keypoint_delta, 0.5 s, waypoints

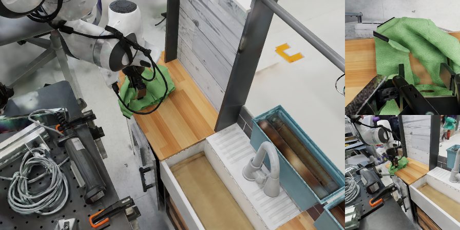R -121 853 657, 0 100 0, -44 0 90, 54. Camera 985, 0 84 55, 100 0 0

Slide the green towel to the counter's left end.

R503465504501501496498501505
